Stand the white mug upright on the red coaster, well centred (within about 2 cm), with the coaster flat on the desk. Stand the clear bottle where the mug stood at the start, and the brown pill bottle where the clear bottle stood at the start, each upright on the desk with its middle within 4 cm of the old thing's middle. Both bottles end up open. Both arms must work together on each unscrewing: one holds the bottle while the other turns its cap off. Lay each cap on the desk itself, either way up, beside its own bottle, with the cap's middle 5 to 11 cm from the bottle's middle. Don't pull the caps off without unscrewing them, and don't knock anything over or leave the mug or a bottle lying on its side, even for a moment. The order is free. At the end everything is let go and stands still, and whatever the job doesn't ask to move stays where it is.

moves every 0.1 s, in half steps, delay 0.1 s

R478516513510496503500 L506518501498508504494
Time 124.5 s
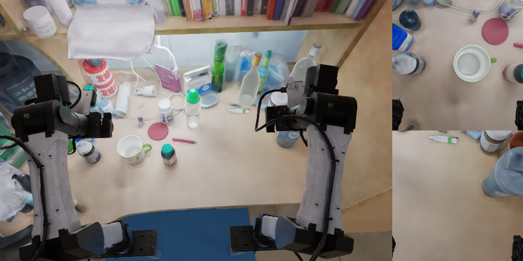C560 R559650346497587549600501504094 L420650345501589546600496505094

R454532527520492504500 L512538501495516505494
R457526525520492504500 L510534501495516505500
R449512534532492506500 L514528502499520508494
R448506546541494509500 L518524504505524511494
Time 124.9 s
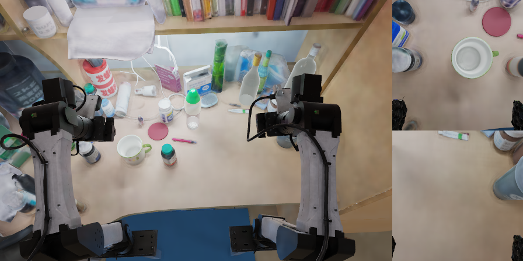C560 R554657348493586550600502510094 L421656345503591541600497501087

R440516545541490511500 L518532502503526510500
R435514552543490511500 L520534502501528510493
R434508560549490514500 L518532504503528510493
R434504558547492514500 L520530504503528510500
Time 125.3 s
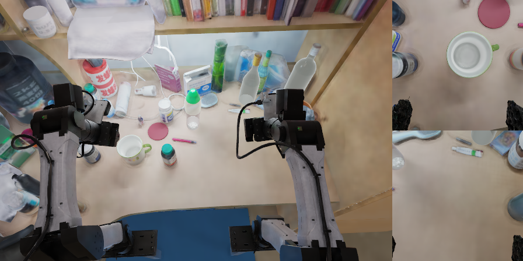C560 R545665352487579560599504516094 L424663345504592538599499490078

R436502559549492514500 L520534502503528510493
R434498562551492514500 L520534504504530513493
R439496557549492514500 L518532504503528510500
R437492557551492514500 L518532504503528512493
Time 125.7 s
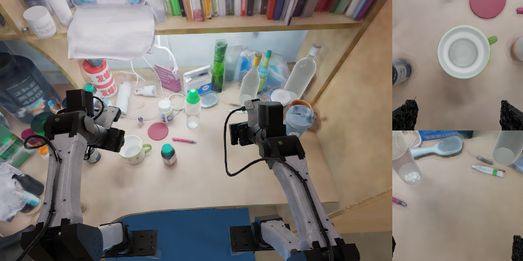C560 R534675357478569569597506525094 L427671345506593535597502477070

R436488559555494515500 L517534506503528512493
R441484555553496515500 L518536504503528510500
R441484557554496517500 L518538502503528510493
R440486561554496517500 L518540504503530510493
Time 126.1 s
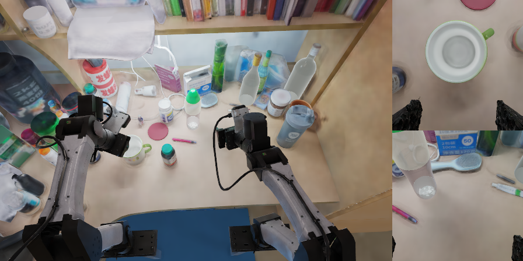C560 R524682362469556577594506533094 L430678346506594533594506465061

R443490557550496516500 L518536504503528510500
R439490555550496516500 L517536506501528510494
R439478553554496519500 L517538506501528510494
R442474549552496518500 L518540504499528510500
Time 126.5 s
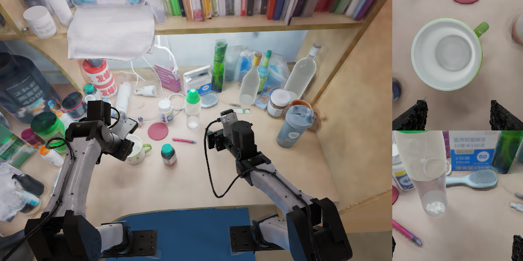C560 R514690368462543582592505540094 L433685346507595531588509454052

R461460538544500518500 L514532504499522508500
R468450534544500518500 L512528503499518506493
R470452529540500517500 L510524503499516506493
R471470523533500514500 L510526501497516506500
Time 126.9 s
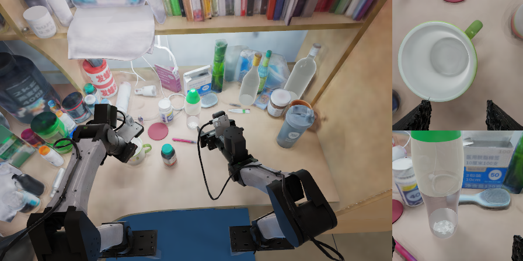C560 R507693373457529586590503544094 L435690347507595530583511446046

R476476517529500512500 L510524501497514506500
R482472514527502511500 L508520499498512504500
R484472512525502511500 L508518499498512504500
R487476510521502509500 L508518497496512503500
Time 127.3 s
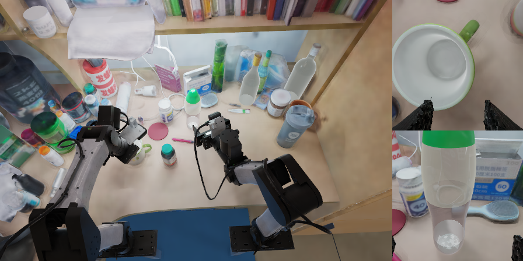C560 R503694375455521587589502546094 L435693347507595530580513442044

R487478510519502508500 L508518497496510503500
R487482508519502508500 L509518495496510503500
R489482507517502506500 L507516495496508503500
R493478505513502506500 L505512495496508501500
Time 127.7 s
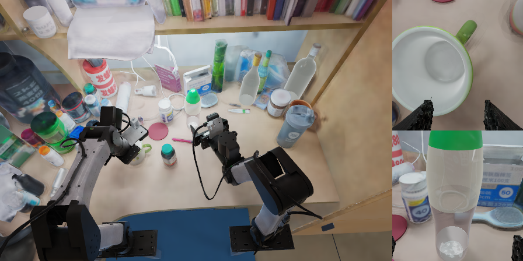C560 R501695376453516587588502547094 L436694347507595529578513439044

R498474504513504506500 L505510495498506502500
R500476504511504505500 L505508495498506502500
R500478504510504503500 L505508495
R500484504508504503500 L505504495
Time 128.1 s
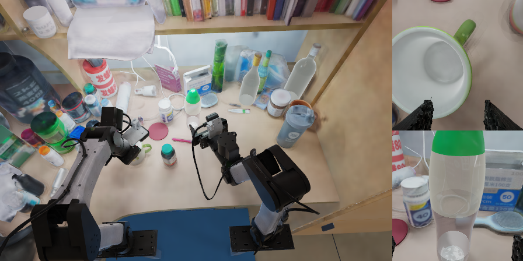C560 R500694377453512587588501547094 L436695347507595529578513438044

R500488502506504503500 L503504494
R500492502 L503504494
R500496502 L500502496
hold
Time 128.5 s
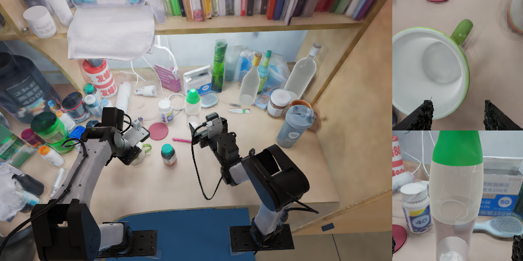C560 R500692377454509588589501546094 L437696347507596529576513437044

hold
hold
hold
R489504527 L505518505
R480508552 L509532509
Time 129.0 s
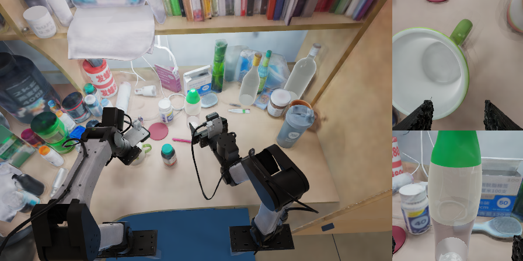C560 R500692377455509589589501545094 L437696347507596528576514437044

R477502560 L510534513
R477494560 L508532519
R482494550 L507524525504496499500
R482502548 L507524523504494499500
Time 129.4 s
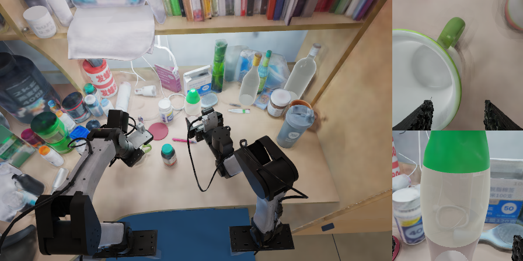C560 R496693385455508589589501546094 L438701347507596525575512435044

R487506537 L506518521504494499500
R488510531494498497500 L504516517506494499500
R491512527494498497500 L502512516506494499500
R491512527494498497500 L502512514504494499500
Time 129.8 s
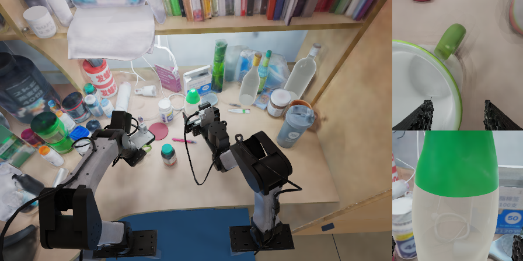C560 R494692390454506589589501546094 L439705349507596526574513434044

R491512525494498497500 L502512514504494499500
R491512525492498497500 L500512514502492496500
R491510525494498497500 L501514512502492496500
R493512523494498497500 L501512512502492496500
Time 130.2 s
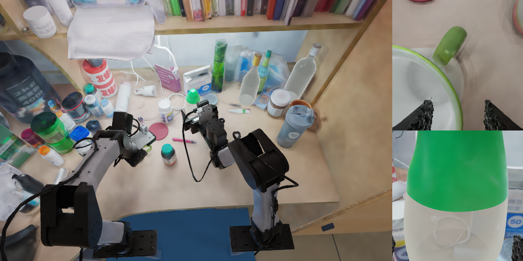C560 R492693393454506589589501546094 L440707350506596526574513434044

R496514518494498497500 L501508510502494498500
R499512512492498497500 L501504508502494498500
R499510510494498497500 L501500508502494498500
R499506510494498497500 L501500508502494496500
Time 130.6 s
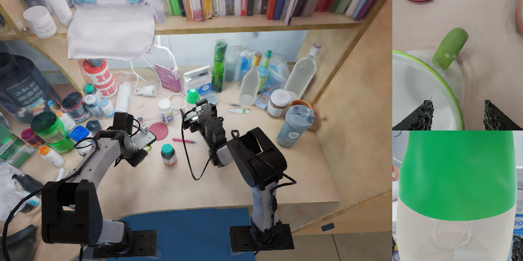C560 R491694394455507589589501546094 L440708350506596526574513434044

R499504510 L501500506502494496500
R499504510 L501500506502494498500
R499504508
R501506504
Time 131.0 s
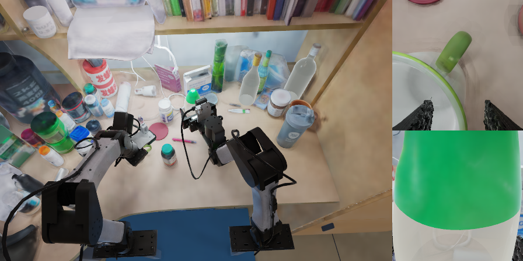C560 R491694395455508589589501546094 L440708351506596527576513436044

R504504502
R504502502
hold
hold
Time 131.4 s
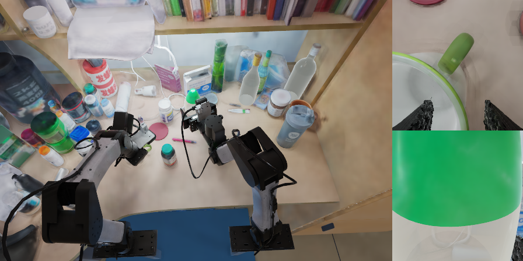C560 R491695395455510588589501546094 L440708351506596528577513437044

hold
hold
R500498500502500500460 L500500500500500500460
R500498500502500500460 L500500500500500500460
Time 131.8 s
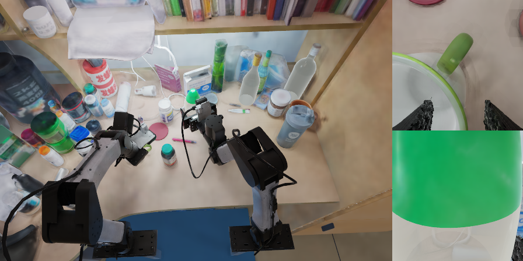C560 R491695395454510588589501546085 L440708351506596528576513437033

R500498500502500500466 L500500500500500500478
R500498500502500500479 L500502496498500500492
R500498500502500500480 L500502496498500500492
R500498500502500500480 L500500498498500500492
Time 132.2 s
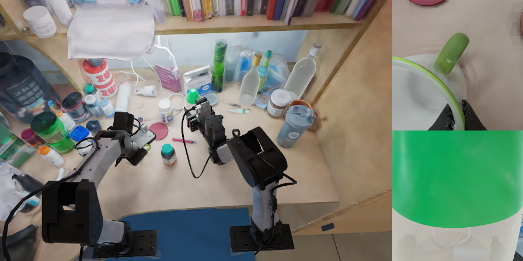C560 R491695395454510588589501546061 L440708351506596528576514437008

R500498500502500500480
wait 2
R500482500 L500484498
R500464500 L500468498
R500440500 L500442500
R500416500 L500418502
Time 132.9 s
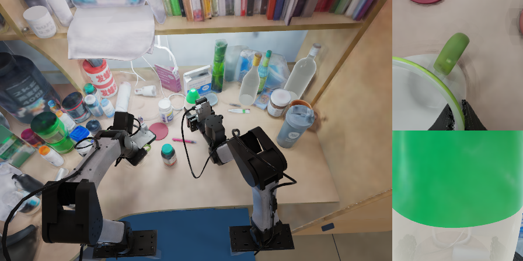C560 R491695395454510588589501546061 L439708350506596526576513437008

R502418498 L501424510506500499492
R502428500506500503490 L502436520512500497492
R502452498 L503448523514502498492
R500468496 L503452523516502498492
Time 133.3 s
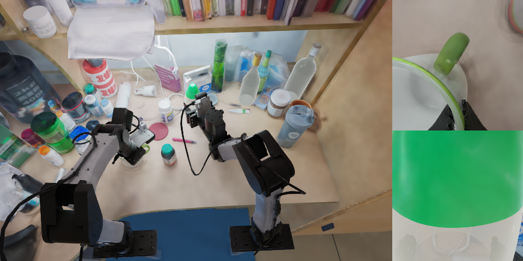C560 R491688396454511588589501546061 L439704348505598520576509436008

R500464496 L503450529518500498492
R500458498505500505490 L502450531520500498492
R500458498505500505490 L502454531520502498492
R498464500505500505490 L501464522516502498492
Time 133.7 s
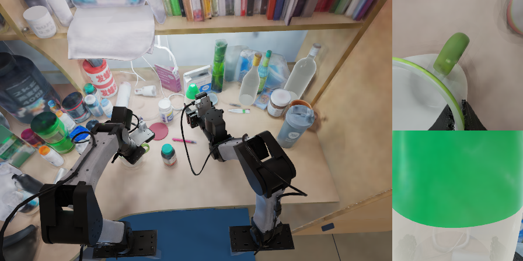C560 R492688396454513588589501546061 L439701349506597522576510436008

R498478500 L503482512508500499492
R498496500 L501494508
R498504500 L500500504
R500504500 L500500504
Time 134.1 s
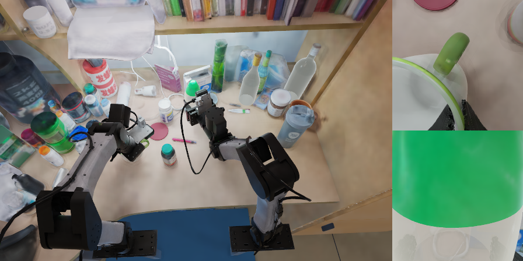C560 R491684396454510588589501546061 L440698351506596527576512437008

R500504500 L500502504
L500502504
L500502504
L500502504
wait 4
L503478508502504500492
L506454513502506500492
L524450533500512500492
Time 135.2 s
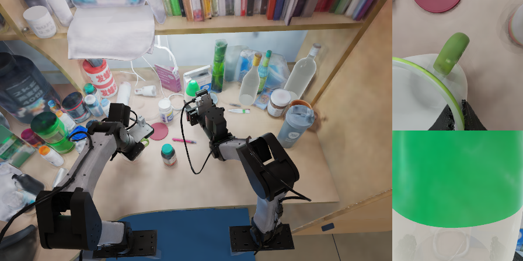C560 R491684396454510588589501546061 L440696352506596529576514437008

L539466543496518500492
L535496524490516501492
L536514522486518500492
L537518527486518502492
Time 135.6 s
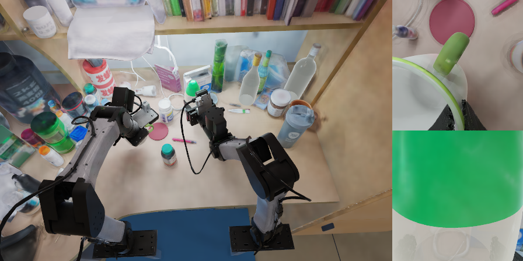C560 R491684396454510588589501546061 L445688362509594532573516434008

L543514544490522501492
L550516552494524501492
L550520552494524501492
L541522543494522501492
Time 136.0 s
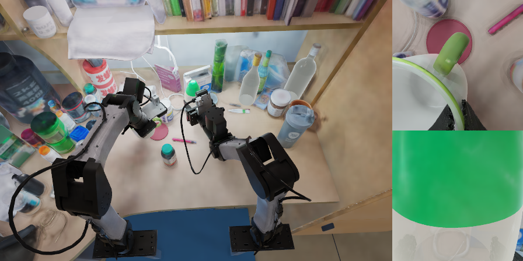C560 R491684396454510588589501546061 L452689371511595529567515427008

L533544530492520501492
L522558517492518501492
L515556512494516501492
L511554509498512502492
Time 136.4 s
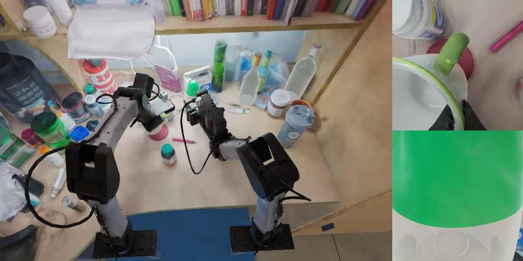C560 R491684396454510588589501546061 L456695377512596526561513422008

L510550503500510500492
L506550497498508500492
L504556486494508501492
L504554484492506501492
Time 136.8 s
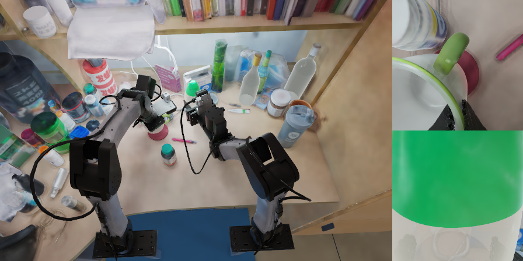C560 R491684396454510588589501546061 L457699380513595528560515421008

L504552482492506501492
L504550484492506501492
L502550482492506501492
L502550482492506501492
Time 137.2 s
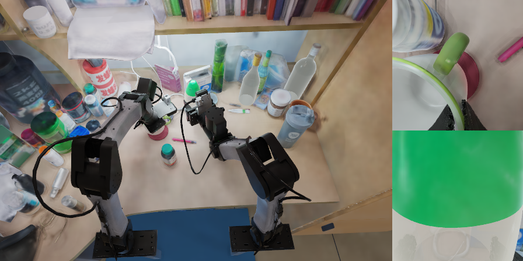C560 R491684396454510588589501546061 L457702380513595528560515421008

L502548480492506501492
L502542480492506501492
L502538480492506501492
L502534480492506501492
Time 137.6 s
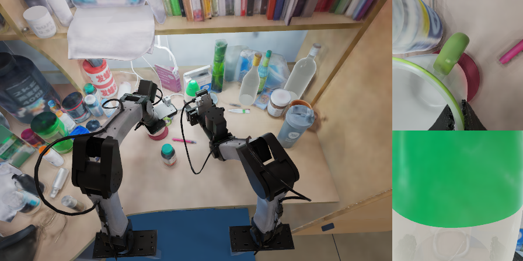C560 R491684396454510588589501546061 L457704381513595528560515421008

L501534478492506501492
L501534476492506501492
L501534476490506501492
L500526480492504501492
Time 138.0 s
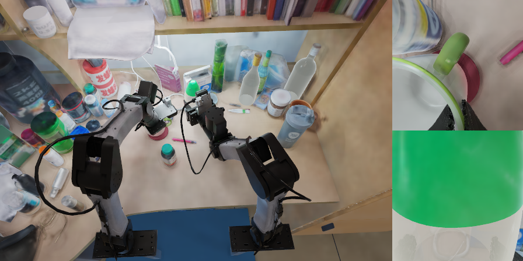C560 R491684396454510588589501546061 L457706380513595528559515421008

L501516488494504499492
L501516488494502499492
L501514488
L501514490
L501514490
L501514490
L501514490
L501514490
L501514490
L501514490
L501514490
L501514490
L501514490
L501514490
L501514490
L501514490
L501514490
L501514490
L501514490
L501514490
L501514490
L501514490
L501514490
L501514490
L501514490
L501514490
L501514490
L501514490
L501514490
L501514490
L501514490
L501514490496502500526
L501514490496502500526
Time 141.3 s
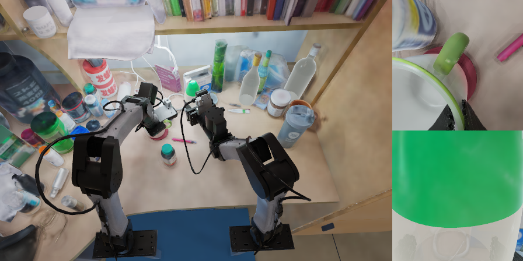C560 R491684396454510588589501546061 L458706379513595527558515420011

L501512490494500499520
L499504494
L499500496
L497498496
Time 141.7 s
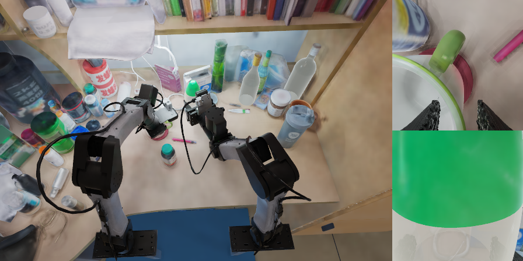C560 R491684396454510588589501546061 L458708379515595526557513419033

L497496496
L498496498
L495480495
L493464491
L491450491
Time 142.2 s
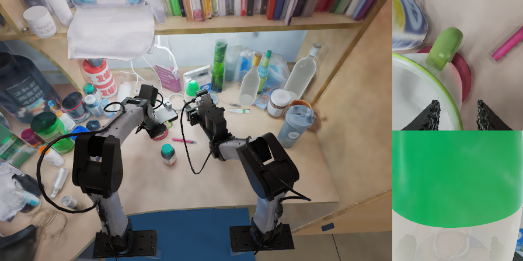C560 R491684396454510588589501546061 L458708378514596524557512418033

L491438489
L486414484506498503500
L480394479508498503500
L482400484510498503500
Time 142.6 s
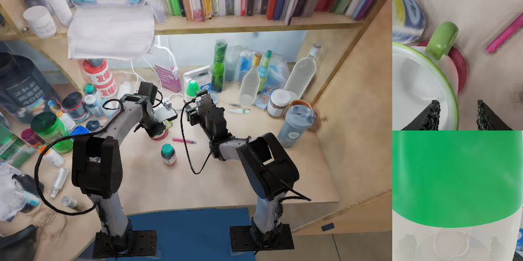C560 R491684396454510588589501546061 L458704376514597522557510418033

L470402478509498507506
L457408471507496511506
L446404467504496515500
R485470490508498503490 L430388461508498519506
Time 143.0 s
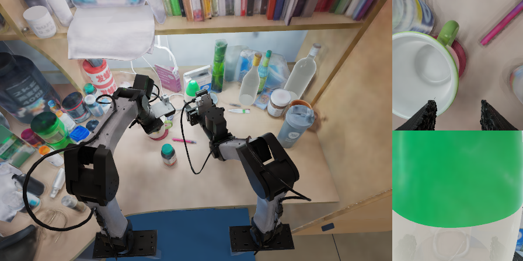C560 R491684396454510588589501546061 L456692373513596523556512418039

R472442482513498506490 L411376457509498523506
R450408468521496511490 L394374447507496527508
R431374457528496516490 L390374440507498527505
R421366454532496522490 L399392439505498527508
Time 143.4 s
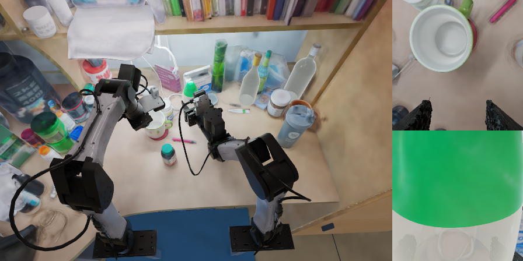C560 R487682394452508587588501548061 L447676370505596527556519420048

R424366460531500528490 L409406438503498525505
R433378470528502532490 L417418441501500524500
R433400474524502533490 L420420446501500522505
R427422475520502533490 L420418448503498523505
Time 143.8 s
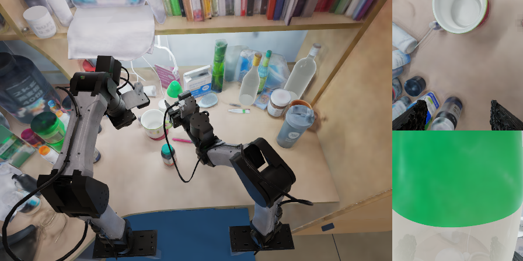C560 R473670387447494584585503553061 L436664364497596528555525420055

R420448476514500532490 L420416446505498523500
R445468485507502523490 L439438454504500519500
R448472482505500523490 L458458461502500514500
R444466479505500525490 L475474471501500510500
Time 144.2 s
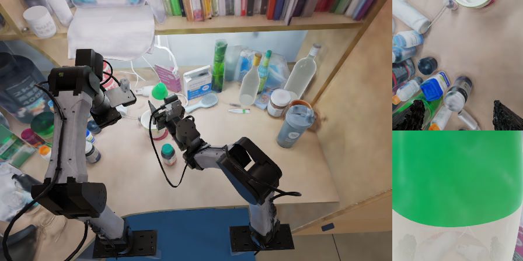C560 R461666383445483582582509557061 L427655360491595529554529421059

R427466473505496527490 L479476477503500508500
R439472474502496520490 L480476483505498507500
R443486475502498518490 L480476485507498507500
R444498479502500518490 L481476488507498507500
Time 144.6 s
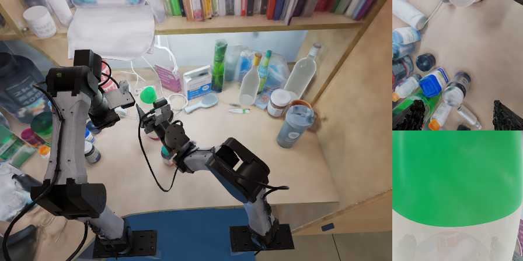C560 R451665378443478579578514560061 L426655358490596527553528420059

R432510478504498519490 L489482491505498505500
R427528473505500511490 L495490495
R433534474507504505490
R440536479512508499490 L500504502
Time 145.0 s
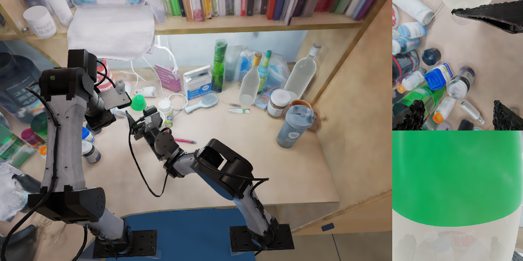C560 R440672375442475577576517563061 L425651357487594530552532421059

R463516487510508499490 L500504502
R463516487513510496490 L500504502
R458518485515512494490 L500504502
R446526481517512492490 L500504502
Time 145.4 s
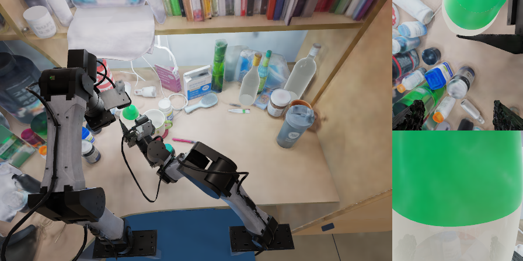C560 R434679373442473577577513562061 L425651357487594530553532421059

R452530480511510489490 L502504502
R458522483508510487490 L502504502
R463504487508512487490 L502504502
R463496491507512489490 L502504500
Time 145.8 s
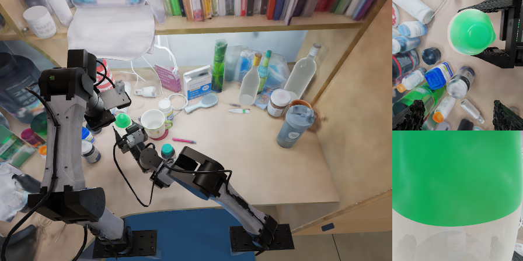C560 R427685371443472577579505561061 L424651357487594530553532421059

R463504489504510486490
R465518490500510484490 L502504500
R469524492498508484490 L502504500
R468526494496508481490
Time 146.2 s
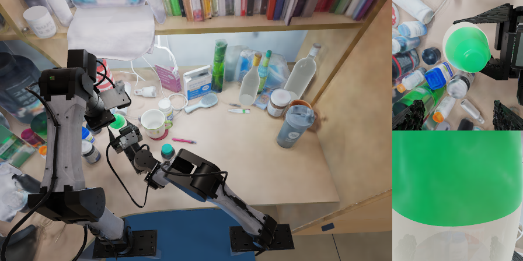C560 R423683369445469577581501559061 L424651357487594530553532421059

R468528494496508481490
R468526494496506481490
R469526492496506483490
R474524495496504485490
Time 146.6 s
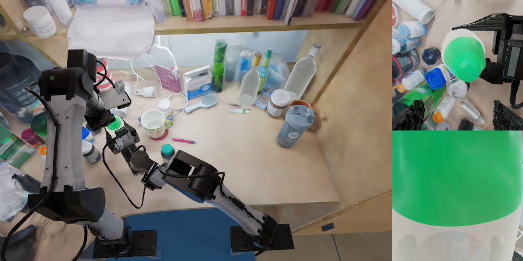C560 R421684369445471578582498557061 L424651357487594530553532421059

R478522495496504487490
R482520496496504487490
R482518496495504489490
R482516496495504489490
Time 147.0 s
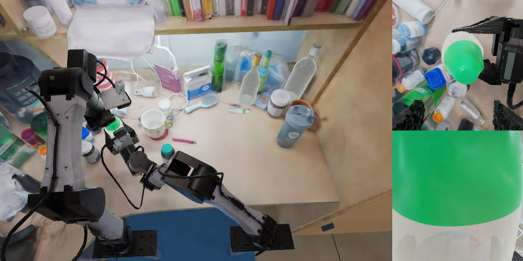C560 R420685369445472579583497556061 L424651357487594530553532421059

R483516494495502489490
R485516494497502492490
R490514497497502492490
R498508502
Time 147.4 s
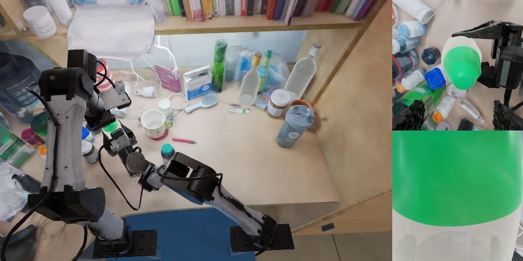C560 R418686368445474579583495556061 L424652357487595530553532421059

R501502504
R502496502
R502494502
R502492500
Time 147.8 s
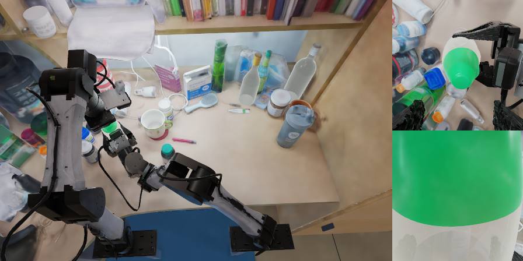C560 R417688368445477580583493555061 L424652357487595530553532421059

R502492500
R502492500
R502492500
R502492500
R502494500
R502494500 L497522506500500500489
R502494500 L495538507500500500489
R502492500 L495544511504500500495
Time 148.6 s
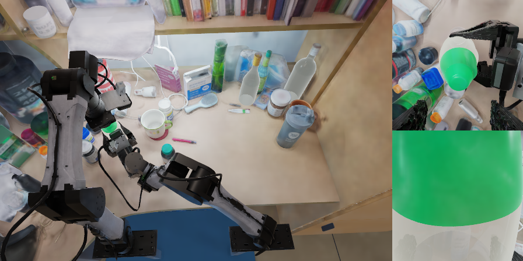C560 R417688368445477580583493555061 L425655356487596526553529420051

R502494500 L492520519514500502500
R502494500 L491500523520500502500
R502488498 L489494521518500500500
R502488498503498504490 L489498521516500500500
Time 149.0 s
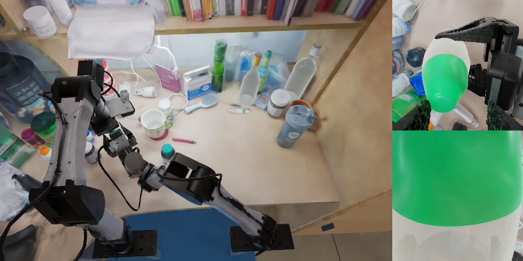C560 R417689368445478581583493555061 L424663356487596523553527419048

R500488498503498506490 L489502523514500502500
R502484498503498506490 L491504523512500501500
R502482496503498508490 L491506523512502501500
R502480496503498508490 L491508523512502501500
